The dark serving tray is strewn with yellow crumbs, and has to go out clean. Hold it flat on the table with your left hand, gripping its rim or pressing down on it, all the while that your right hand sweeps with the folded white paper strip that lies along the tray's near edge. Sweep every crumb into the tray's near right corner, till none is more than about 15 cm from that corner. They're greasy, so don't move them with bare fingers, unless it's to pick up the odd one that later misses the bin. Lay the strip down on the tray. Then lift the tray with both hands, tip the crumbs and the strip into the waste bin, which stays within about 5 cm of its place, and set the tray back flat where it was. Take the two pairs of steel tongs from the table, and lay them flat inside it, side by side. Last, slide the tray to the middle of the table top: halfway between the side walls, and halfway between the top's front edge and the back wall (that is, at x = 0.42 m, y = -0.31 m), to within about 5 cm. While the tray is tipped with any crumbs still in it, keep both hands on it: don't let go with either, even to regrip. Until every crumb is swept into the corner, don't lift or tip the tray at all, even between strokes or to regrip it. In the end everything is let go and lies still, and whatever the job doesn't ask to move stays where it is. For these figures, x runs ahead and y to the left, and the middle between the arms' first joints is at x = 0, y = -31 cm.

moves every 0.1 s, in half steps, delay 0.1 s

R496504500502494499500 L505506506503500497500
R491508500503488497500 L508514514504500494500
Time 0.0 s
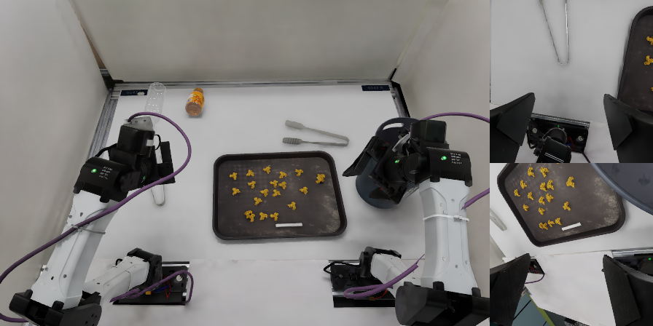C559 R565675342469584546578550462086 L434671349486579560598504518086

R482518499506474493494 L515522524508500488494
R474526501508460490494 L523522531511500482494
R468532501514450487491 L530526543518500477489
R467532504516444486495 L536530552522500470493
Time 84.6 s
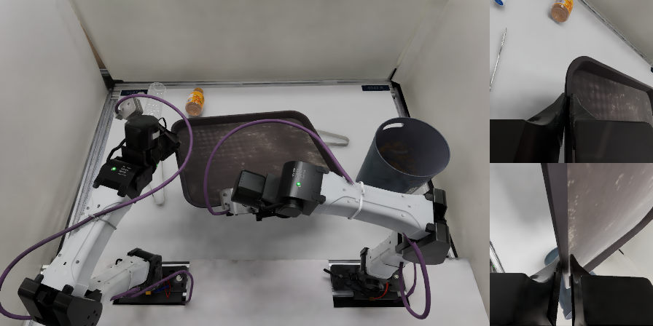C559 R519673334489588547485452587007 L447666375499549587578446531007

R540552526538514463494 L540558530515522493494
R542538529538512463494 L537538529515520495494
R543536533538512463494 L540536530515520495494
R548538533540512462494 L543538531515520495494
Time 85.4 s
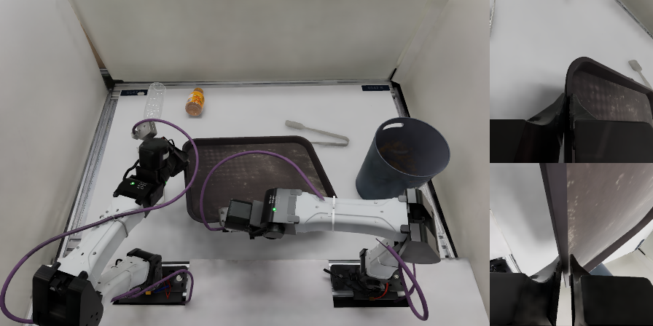C559 R518694328497590544492456589007 L449690376506551586579445527007

R564552535537510461494 L559556535514524492494
R565538537539508460494 L557542529514522492494
R567538536537506459494 L559542528514522492494
R571540536538506459494 L561542529516522491494
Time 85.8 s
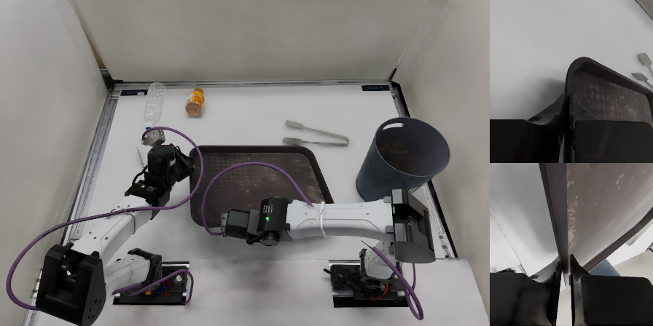C559 R519704327499590543496457590007 L452701378510553584580445525007

R575552534538508457494 L568556529516524491494
R573538535538506457494 L562540527516522491494
R574538537536504458494 L562540525516522491494
R573540535535504460494 L561544523514522492494
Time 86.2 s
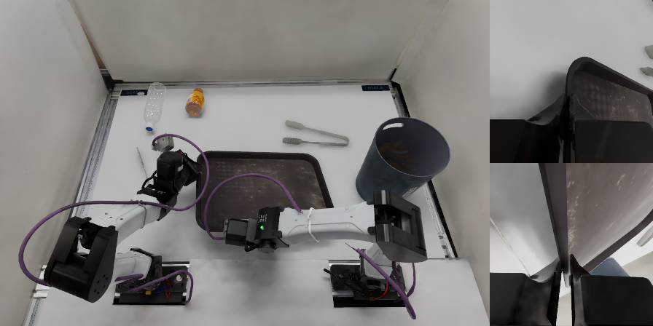C559 R521714326504590544499456590007 L457711380515551585579443520007

R575550530533504461494 L561560519510522493494
R571542525529504463494 L552556509506520495494
R567534522527502464494 L545554502504516498494
R563526522526502466494 L538552496503514501494
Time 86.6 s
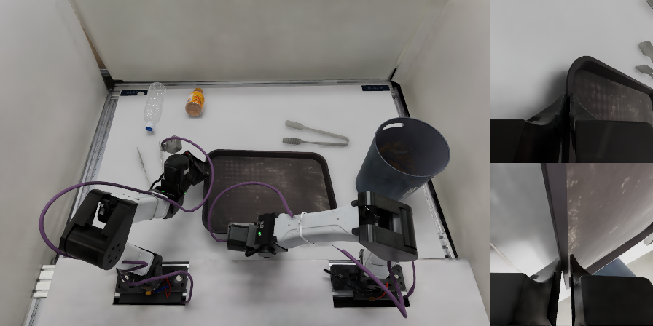C559 R523722326508588546501454589007 L462716384522546586578438513008

R563524522526502466494 L534556493499514503494
R562522520525500467494 L529558491497512503494
R559516519523500468494 L523554487494510505494
R558512518523498468494 L521554484493510508494
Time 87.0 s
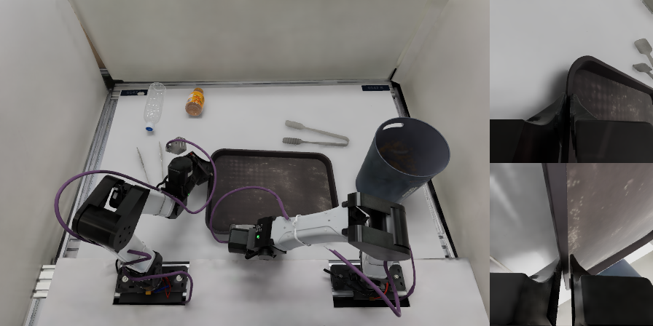C559 R525726326510588547503453588007 L466719386526542587577437508008

R558512518523498468494 L518556481491508509494
R558512516521498469494 L518560481491508509494
R558514516521498469494 L517564479488508508493
R558512516521498469494 L514564478488508508493
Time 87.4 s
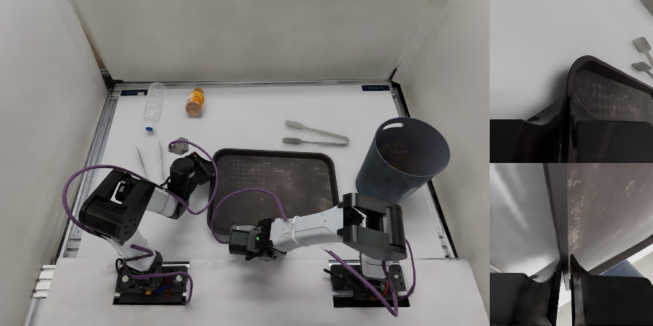C559 R525729326511587547503452588007 L467721387527541587577436506008

R555508515522498470494 L512558477488508508493
R553504516520498471494 L511552475489506509493
R553502516520498471494 L509546476489506509493
R553502516520498471494 L509546476489506509493
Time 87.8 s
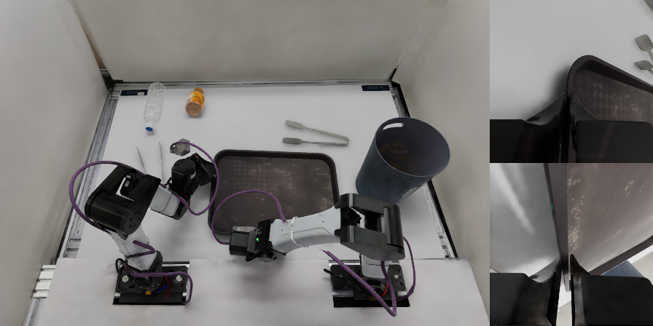C559 R525729326512587548503452588007 L467723387528541587577436506008

R553502516520498471494 L509546476489506509493
R551502516520498471494 L509544476489506509493
R549500517518498472494 L507540477491506509493
R546496519517498475494 L504532480492504506493
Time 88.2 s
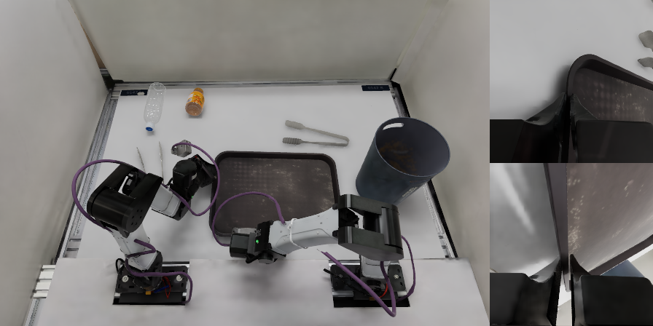C559 R526730326513587548501451587007 L468725386528543586577437506008

R546496519518500477494 L505528482492504506493
R546494519518500477494 L505528482492504506493
R544494520518500477494 L503526483492504506493
R544494520518500477494 L504526485492504506493
R544494520518500477494 L504526485494504505493
R544494520518500477494 L503532483494504505493
R542494520519500478494 L503536483494502505493
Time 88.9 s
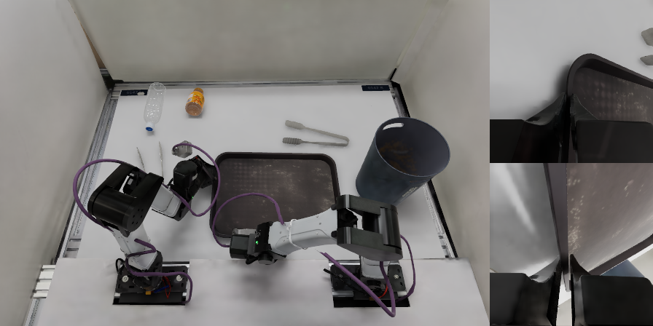C559 R527731326514586548500451587007 L468726385528544585578438506008

R538490522517500479494 L504534485495502504493
R534488522519500483494 L503530488
R530486522518500485494 L500526489
R528486523518500485494 L497526488494500505494
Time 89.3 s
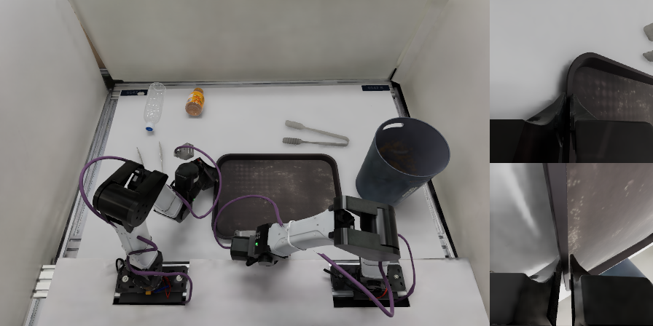C559 R528731325516586549499451587007 L469727385529543585578437505008

R528486523518500485514 L494526487494500505514
R527486521516500486511 L494526487492500506511
R527486521516500486510 L494526487492500506509
R528492514509500485500 L484532490491498509500
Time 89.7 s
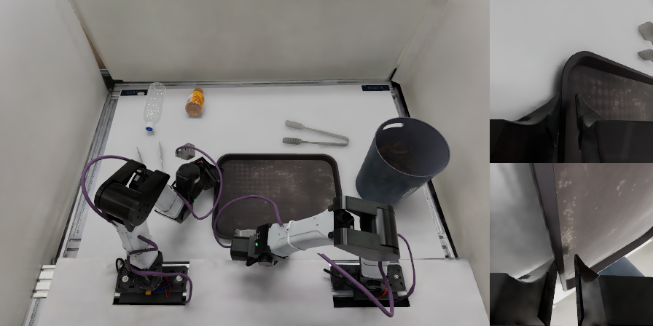C559 R528730327516584552498448585018 L471727384531542585577436504019

R527492512509500485500 L482530490491498509500
R526492510509500485500 L483528492493496510500
R527486506508500488507 L477518493493496510507
R524480500506500489507 L473512494493496510507
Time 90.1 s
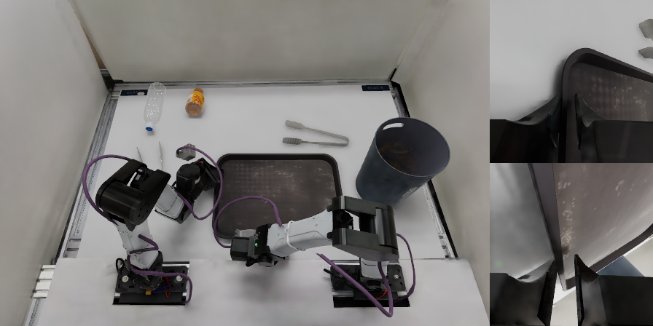C559 R529730327517583554498446584019 L471728384532543585576436503019

R522470490504502489511 L466500493493496510511
R521460479502502490507 L459492492492496510507
R518438481500500491516 L459470492493496510515
R512416488500502496513 L469448494494498507511
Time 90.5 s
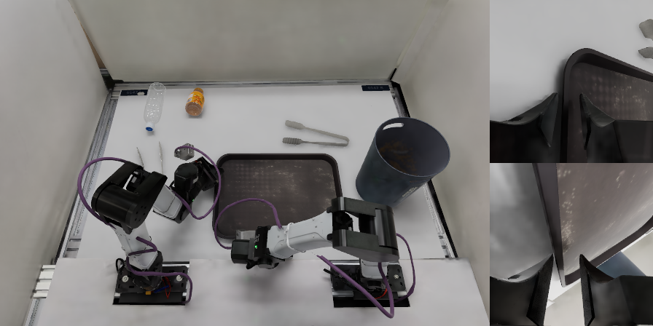C559 R531729326520581555495445583034 L468726383531545584577437506033

R514408520497502503519 L474434496493500510519
R520408548492504510512 L471434498488500512512
R526424554491502509508 L471448504487498515509
R535446568485500507505 L460468505480498520507
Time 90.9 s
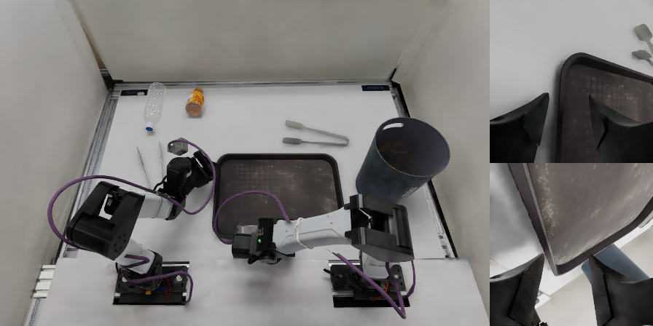C559 R532719331518583554502445584053 L465716383530547583579438507052

R533466568483494506500 L451488498475498522506
R534478575477492508500 L439496497470496527500
R533482582477492513505 L437490496470496527506
R527484580479490516505 L438484495471498528506
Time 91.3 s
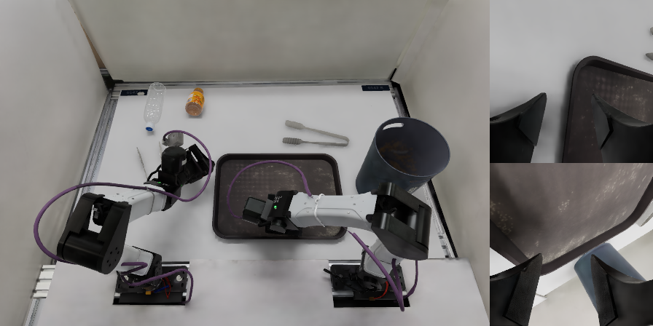C559 R538716343518587547507452587058 L459716383523560577584448516059

R520486579480488518500 L438482493472500526500
R516484579480486520505 L436484489470500527506
R513482582480486520500 L436484489470500527505
R506476587482486523500 L438484489471500528500
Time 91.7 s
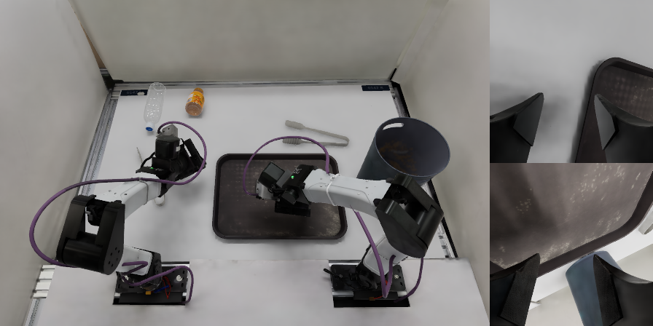C559 R545717356513592537511461592066 L451715382515572568589460524068

R502474591483486525500 L435488488469500529506
R503482589482486523500 L432496485467500530506
R506486585481488522500 L427498485466498531500
R506484585481488522508 L423496484466498531506
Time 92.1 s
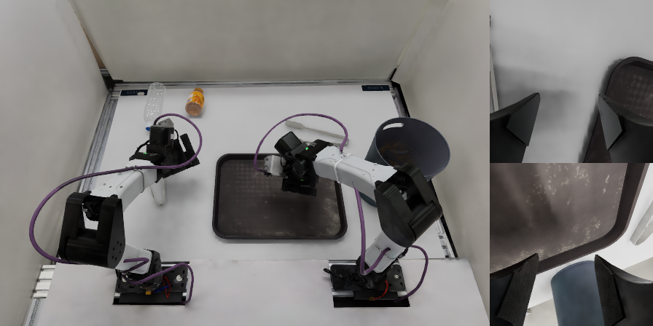C559 R549716370505595531515469594066 L444714382508582557592472527074

R507482584479488522508 L419494486468496532505
R512480580479488522506 L416494485468496532500
R514482575478488523505 L409504482471498528500
R516482570478490523505 L401514481473498528500
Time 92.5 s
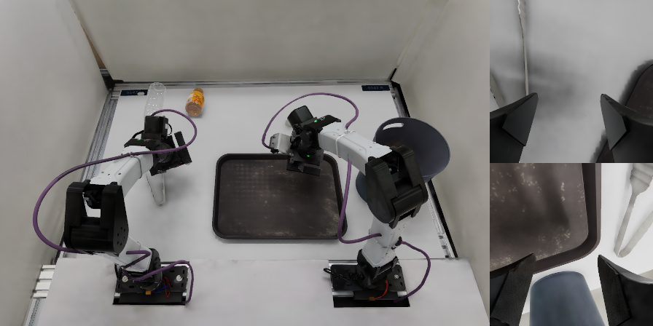C559 R552716386497597524519477595075 L435715381498589545594486531079

R514482564477490521500 L400518482476498524500
R513486562479490521500 L408522486485500520500
R515488561479490521500 L416520494491502515500
R512488545480490518500 L431514498499504512500
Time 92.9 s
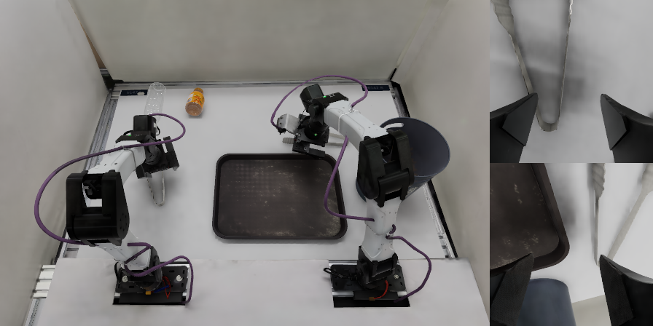C559 R556716401490598517520485597078 L422720379491593536594496534079

R512496541483492516500 L452508500500504509500
R509502531484492514500 L474506496499504507500
R506504528486492513500 L486502498498504505500
R506502524488492512500 L489500496
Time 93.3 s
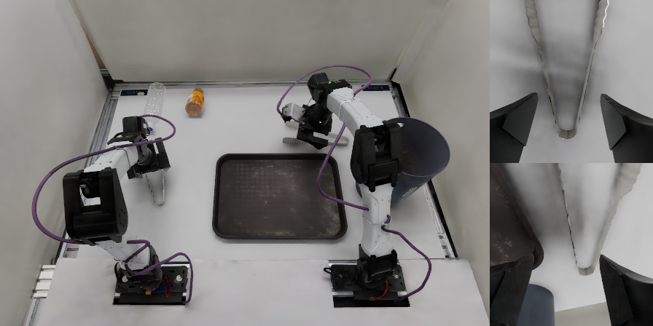C559 R559719410486598512520491597078 L417721379488592537594498534079

R505500515492494510500 L489502494
R502494510493494510500 L490500493
R501492506495494509500 L491500495
R499490507496494511500 L493500494
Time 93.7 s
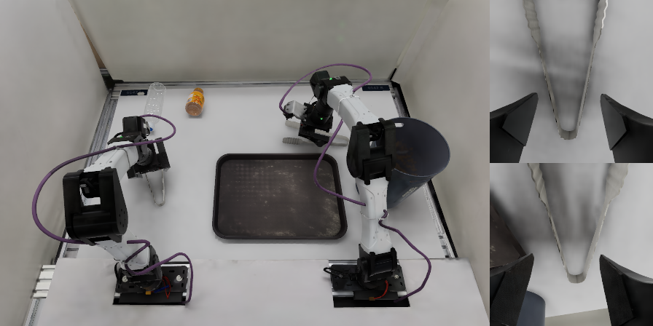C559 R561723414486598510520493598078 L417721380488592537595499532079

R499490507495494509500 L496500495
R499490507497496508500 L498500495
R499490507497496508500 L498500495
R499490503497496508500 L498500496
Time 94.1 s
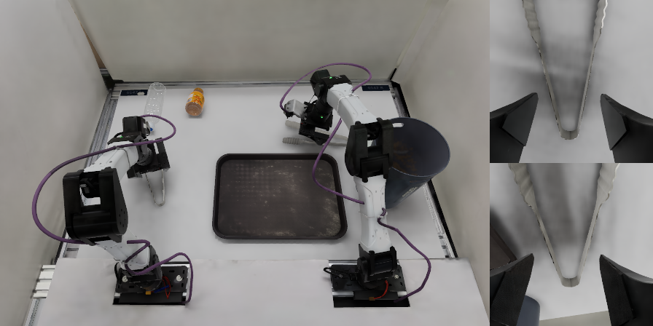C559 R561724416485599509519494598078 L417721379488592537595499532079

R499486503498496510500 L498500496
R499482498498496510500 L498500496
R498480495498496510500
R496478495497496508500
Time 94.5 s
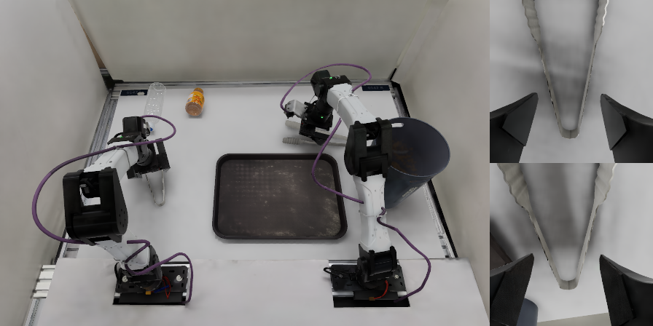C559 R562725417485598509519494598078 L417721379488593536595500532079

R493478494497496508500
R493478494497496508500
R495482494497496508500
R497488493498498505500
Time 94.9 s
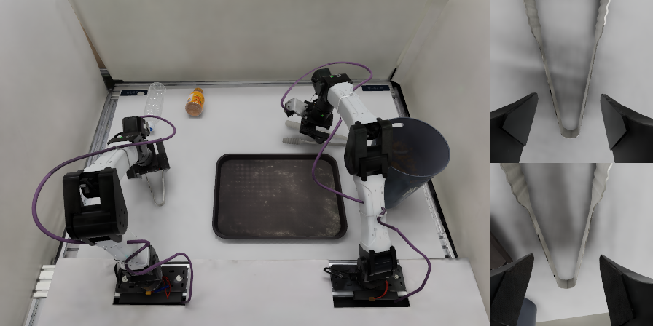C559 R561724417483598509518494598078 L417721379488593536595500532079

R498492496
R497492499
R498494501
R499494503
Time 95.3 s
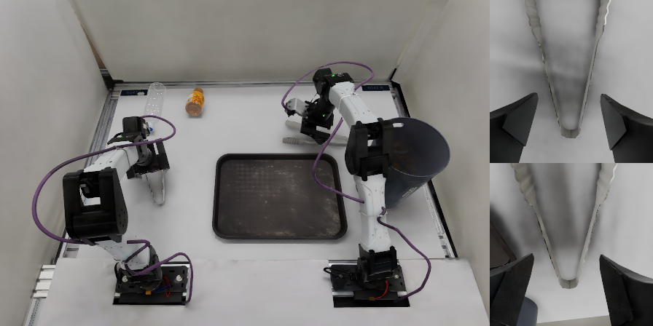C559 R561724416481598507518496598078 L417721379488593536595500532079

R499494503
R499494503
R501494502
R500494500
R500494500
R500494500
R500494500
R500494500
R500494500
R500494500
R500494500
R500494500
R502496499
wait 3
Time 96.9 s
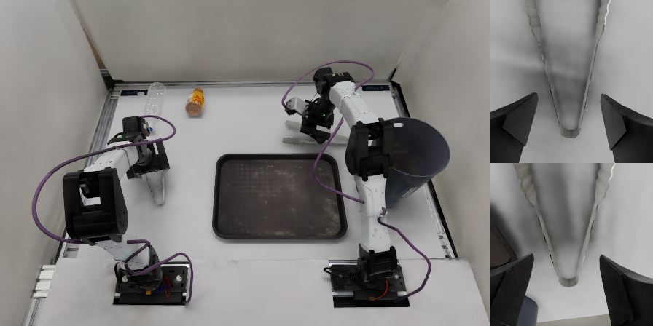C559 R561722416481598508518495598078 L417721379488593536595500532079

R500506500
R500504500
R501504502
R503504501
R504516500496498500500 L498512501500498500500
R504528498494496501500 L496526500500496500500
R505540496490496502500 L495538498
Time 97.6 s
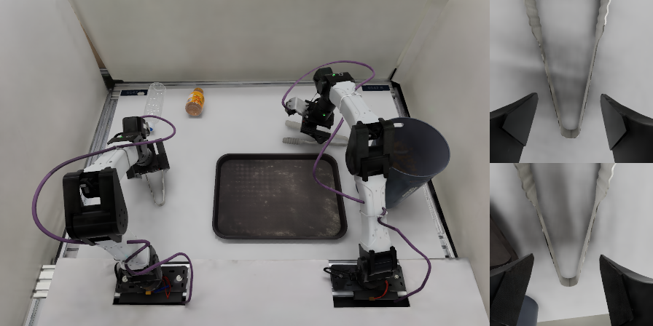C559 R561723416481598508518495598078 L416721379488592536595500532079

R506552495486494504500 L494548496500494500500
R506560495486496504500 L496548500
R505566496488496503500 L496540506
R500556496490496502500 L497526508
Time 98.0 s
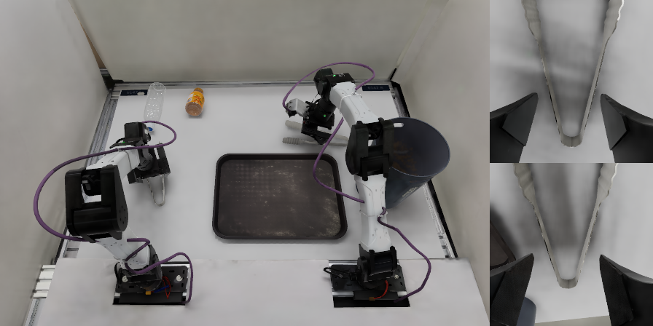C559 R562725416482598506517497599078 L416727377488593535594500534079

R496546495491496504500 L497516508
R496542495491498504500 L498510505
R496542495491498504500 L497510503
R496542495491498504500 L498510501
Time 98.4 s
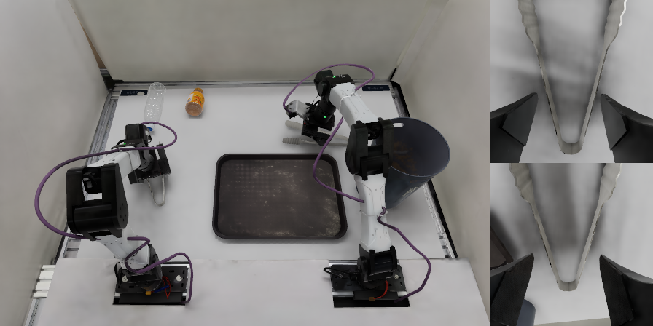C559 R563726416482598506516497599078 L416728378487592536594500534079

R496542495491498504490 L498510501500498500490
R497538497493498503490 L499510498500498500490
R497522499496498502493 L499508498500498500492
R499504503 L499504498
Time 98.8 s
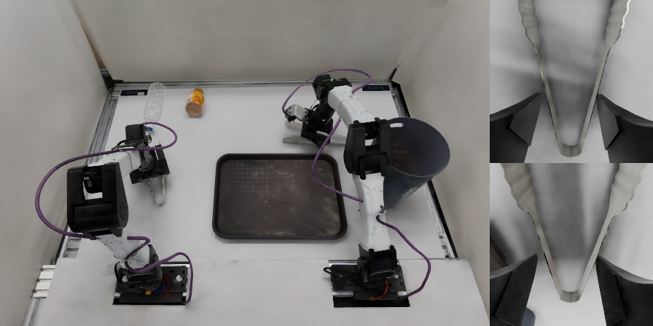C559 R562732415481598501515502599069 L416729378487592536594500535069

R500494504
R500494504
R500494504501500502460 L500500500500500500460
R499494503501500502460 L502500499498500501460
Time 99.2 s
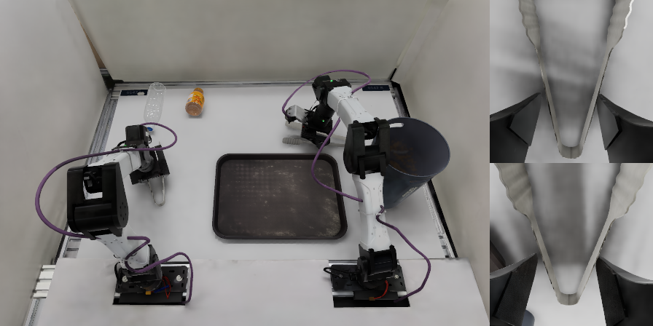C559 R562732415480598501515502599057 L416729378487592536594500535057

R501494502501502502460 L502500499498500501460
R501496502500500500469 L502500499500500500470
R500496500500500500474 L502500499499502498474
R500496500502500499480 L502500499499502498480
